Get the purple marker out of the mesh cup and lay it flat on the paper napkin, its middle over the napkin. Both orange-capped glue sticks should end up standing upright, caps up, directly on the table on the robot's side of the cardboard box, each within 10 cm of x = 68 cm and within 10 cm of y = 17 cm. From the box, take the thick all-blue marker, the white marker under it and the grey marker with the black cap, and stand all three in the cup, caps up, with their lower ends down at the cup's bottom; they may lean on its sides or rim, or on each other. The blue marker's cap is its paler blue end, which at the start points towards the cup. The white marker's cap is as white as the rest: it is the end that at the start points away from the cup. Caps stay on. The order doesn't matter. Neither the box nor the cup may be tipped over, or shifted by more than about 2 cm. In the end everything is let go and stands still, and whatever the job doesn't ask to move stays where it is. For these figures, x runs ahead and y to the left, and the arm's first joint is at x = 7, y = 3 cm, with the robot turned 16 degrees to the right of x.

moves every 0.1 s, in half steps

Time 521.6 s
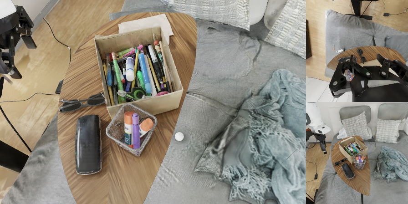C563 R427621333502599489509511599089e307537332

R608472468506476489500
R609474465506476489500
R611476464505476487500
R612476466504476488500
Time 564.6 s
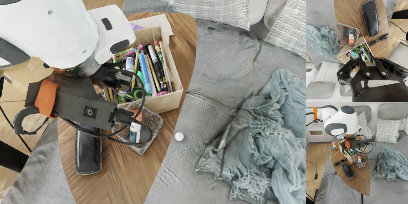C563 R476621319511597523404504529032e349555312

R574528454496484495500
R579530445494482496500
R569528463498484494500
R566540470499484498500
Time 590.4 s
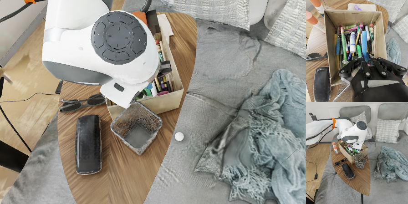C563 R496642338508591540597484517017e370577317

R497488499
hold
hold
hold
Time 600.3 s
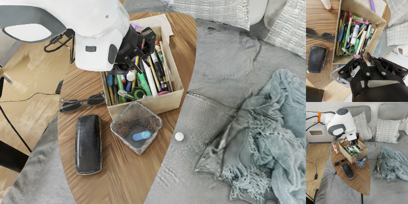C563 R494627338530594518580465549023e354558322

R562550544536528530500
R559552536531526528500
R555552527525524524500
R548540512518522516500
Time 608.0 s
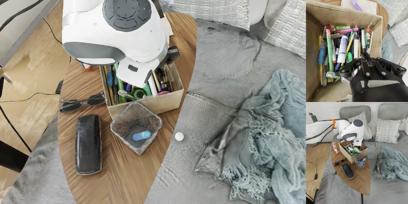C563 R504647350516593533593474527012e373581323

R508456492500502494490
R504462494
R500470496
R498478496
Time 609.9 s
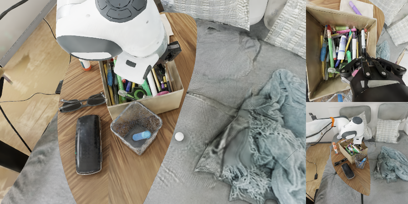C563 R505642348519593533592472526012e372579323

R499430477488490486490
R496396460477482477490
R493378447469478472490
R488388440464474470490
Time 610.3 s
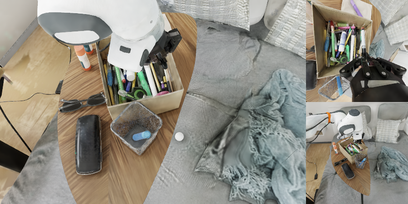C563 R505628343525593525588467535012e368573323

R489406437460472467490
R489428437458472468490
R489444437456470468490
R489452437455470471490
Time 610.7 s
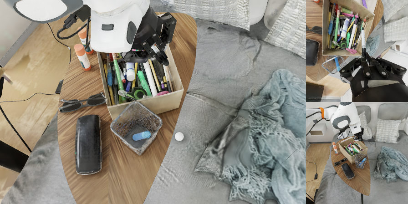C563 R504615334537592510577463552012e360563324

R487452438455470471490
R487454438454470472490
R487454438454470472490
R485458439452472474490
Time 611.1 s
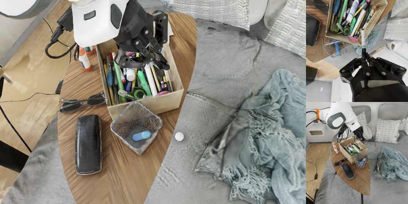C563 R504608325548587496565467568012e352556324

R485462439451472475490
R485472439449472476490
R486480441449472476490
R485494439450474478490
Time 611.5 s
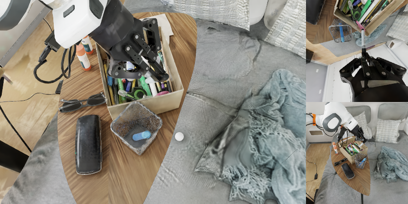C563 R503603314559579480555479581012e346551324

R485504439448474480490
R485528448454476483490
R487548458459478485490
R486570482473484487490
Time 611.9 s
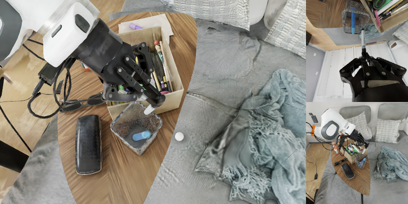C563 R501608302566568468546496589012e343549323

R489584505485488491490
R493564520495490493490
R500558526498492496490
R506550526500492496490
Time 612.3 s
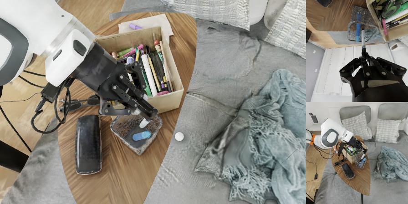C563 R498619301567566467545499589012e343549324

R510548524500494496490
R513542521500492496490
R515538520500492496490
R515530520498492494490
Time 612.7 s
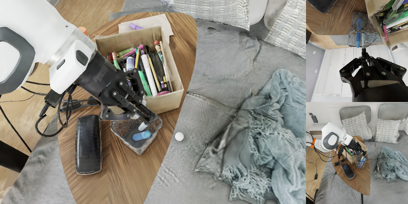C563 R497625301567566467545499589012e345550324

R516526522498492494490
R516522522500494496490
R516518524500492496490
R516518522500492496490
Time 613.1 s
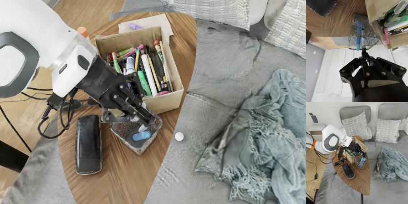C563 R497628302567566466545499589012e346551325

R516518522500492496490
R516520522500492496490
R516514522500492496490
R516510522500492496490
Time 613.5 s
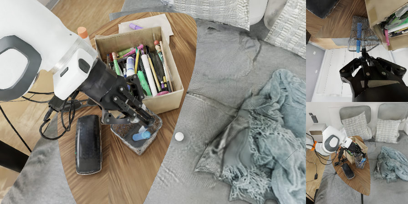C563 R496631302568566466545499589012e346551325

R516506522498492496514
R516502522498492496512
R516502522498492496512
R516502522500492496500
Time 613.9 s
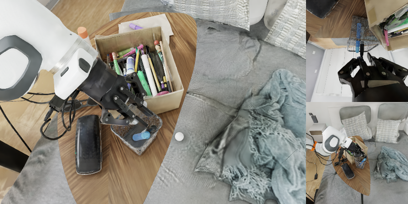C563 R497631303568565467544499590025e347551325

R514504518501494497500
R511504511
R510500504
R509496501
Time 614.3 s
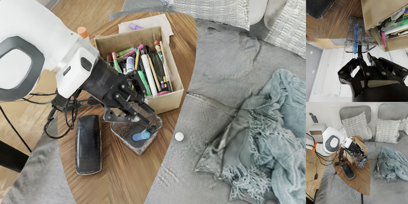C563 R498632305569565469542498591025e347552326

R507494497
R506496498
hold
hold
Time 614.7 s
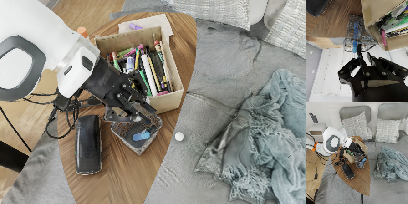C563 R498631304570564469542498591025e348552326

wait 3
R485478506
R472456512498498501500
R467446525490490508494
R459444537481484517494
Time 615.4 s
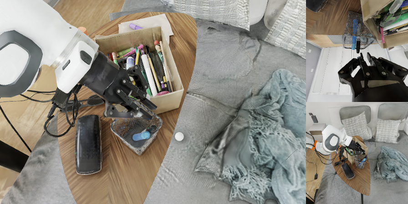C563 R499626306571564469540500592021e346551326

R457462542474478526500
R456478545469474530500
R459492543466470534500
R463500537466468534500
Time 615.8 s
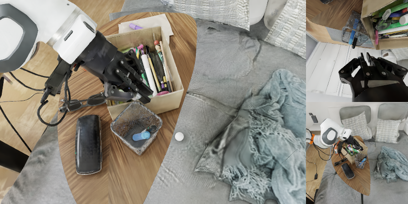C563 R497622313567567469526518595019e343549327

R467502535466468534500
R473500533466468534500
R477496533466466534500
R480492534466466534500
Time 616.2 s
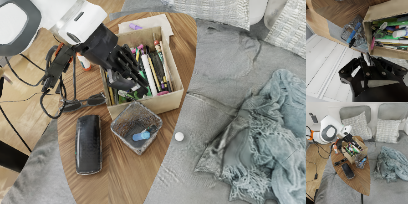C563 R495623319562572469505535593019e343549327

R482494536466464534500
R484496535468464533500
R487498536468464533500
R489502535470464532500
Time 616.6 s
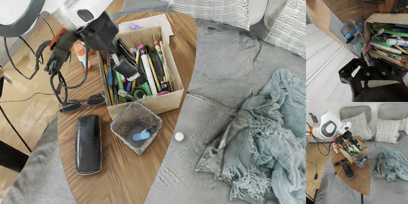C563 R494623324558575469485548587019e343549328

R491506536470464532500
R494508537473462533500
R496510536473462533500
R496510536473462533500
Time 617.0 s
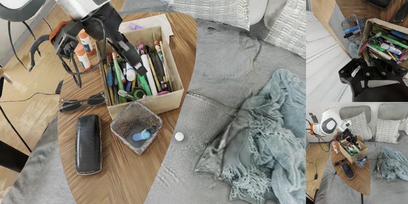C563 R493624331553579469459556572019e345550329

R496510536473460533500
R496512536475460534500
R496512536475460534500
R496512536477460533500
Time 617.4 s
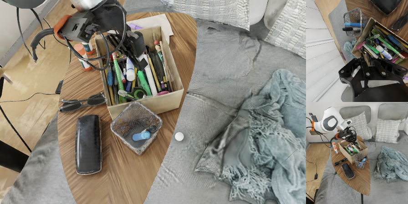C563 R493626336548582468440557556019e347552330

R497514538477460533500
R497514538479460533500
R497516538479458533500
R497516538479458533500
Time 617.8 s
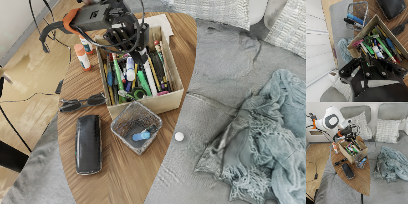C563 R493629342542585468420551532019e351555332

R498518538481458532500
R498518538481458532500
R501522534482458534500
R500524530483458533500
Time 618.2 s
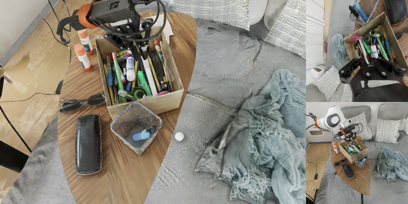C563 R493632347536588468409541509019e356559333

R504530520484460530500
R506532510487466527500
R506530504490472524500
R505522502492480518500
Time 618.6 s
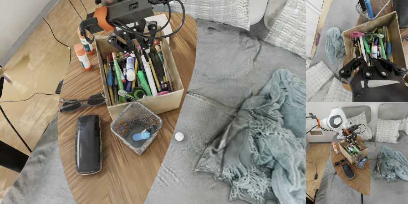C563 R494638349531590468405530490019e360563333

R503514501495484515500
R500510500496488512500
R499508498496490510500
R498508496496490510500
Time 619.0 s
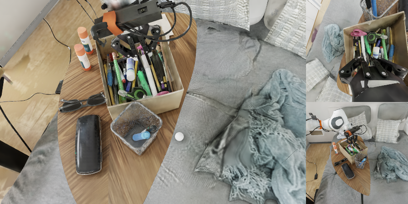C563 R495641348530590468405526483019e362566333

R498510496496490510500
R498506494498492510500
R497502497499496507500
R495496498498498505500
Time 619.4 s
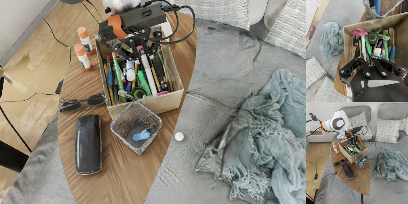C563 R496643348529591469405523479019e364567333

R493492499
R491490499
R491490499
R494492500
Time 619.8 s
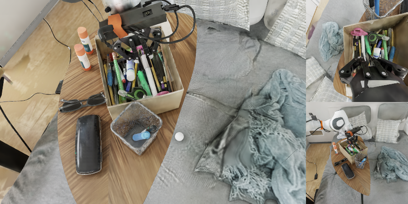C563 R495643348528591468405522479019e364567333

R497494499
hold
hold
hold
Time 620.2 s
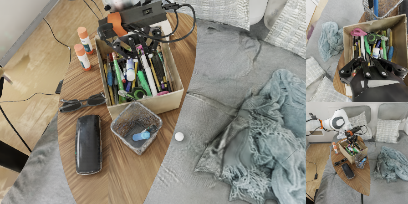C563 R495642348527591468404521479019e364567333

hold
hold
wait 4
R502514495500498500500
R504528490
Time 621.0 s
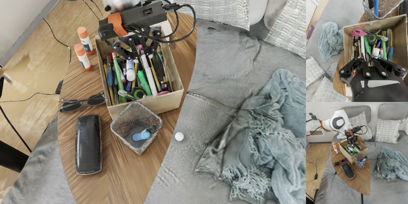C563 R495643347527591468405520478019e364568333

R507536486
R510538487
R513532490
R513526495
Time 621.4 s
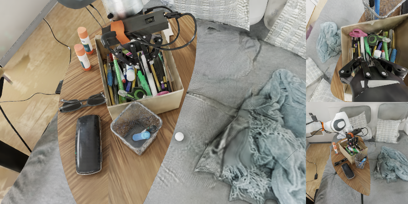C563 R496646345526591467404519478019e365569332

R512532497
R511536500
R508538503
R506542504
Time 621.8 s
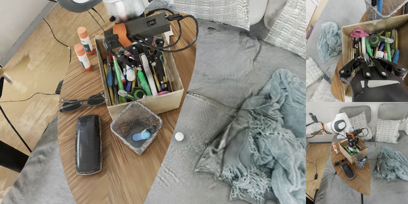C563 R497647345527591467405520477019e366570332

R502538504
R499536503
R496532502
R496530502
R496530502
R496530502
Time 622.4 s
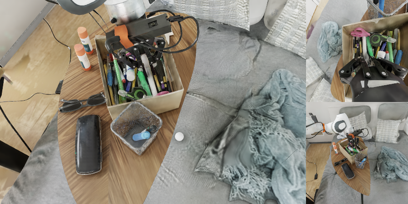C563 R498648345528590468405521477019e366571332

R496530502503500501482
R496530502503500501482
R497528503503500501486
R500526504504500500489
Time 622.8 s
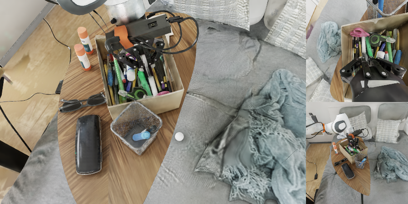C563 R497649345527591467405520477011e366571332

R500526504504500500490
R500526504504500500489
R500526504
R500526504
R500526504
R500526504
R498512505
R496498506
R495482509
R495466509
R493450509
R491436510
R491436510
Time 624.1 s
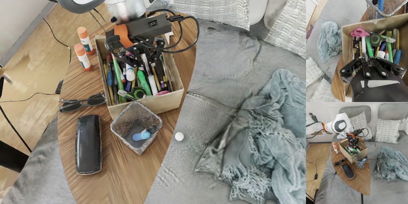C563 R498647345527591468405520478011e366571332

R490442508
R490450508
R492454508
R492454508
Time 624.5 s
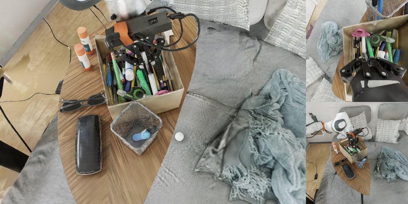C563 R498645346527591468405520478010e366570332

R492454506
R487468505
R488490503
R492508501
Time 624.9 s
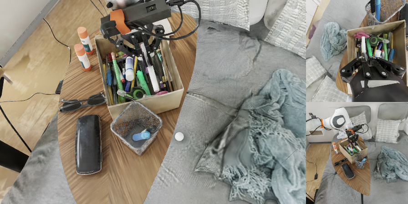C563 R497638347527591469405521478010e364568333

R495518498
R497518497
R500514496
R503506497
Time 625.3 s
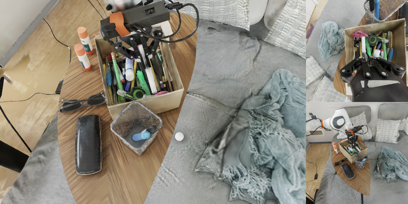C563 R496640347526591469405519477010e364568333

R506502498
R507500501
R507498501
R508498503
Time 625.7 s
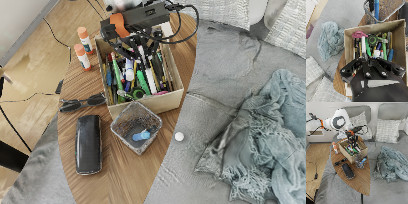C563 R496641346526591469405519477010e364568333

R506498504
R505500502
hold
hold
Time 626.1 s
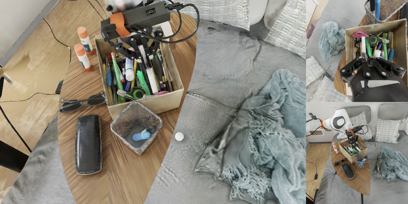C563 R496640346527591469405520477010e364568333

hold
hold
R499474503507508495491
R495448504516514491491
R491418499528524488491
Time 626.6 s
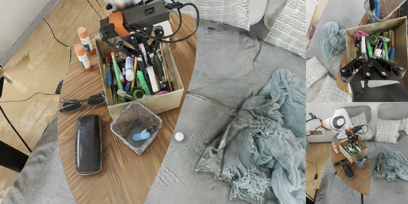C563 R497638347528592472404523482010e363567332

R485396491533530486491
R484396478538532486491
R483410470538534486491
R484432461538534488491
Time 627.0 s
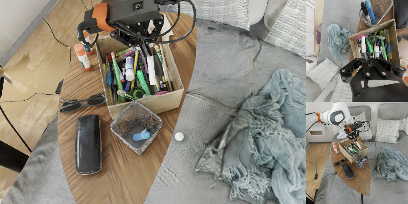C563 R497623344532594485405532503010e359562328

R482450458539534490491
R483462453539534490491
R482466451539534490491
R479470450540534492491
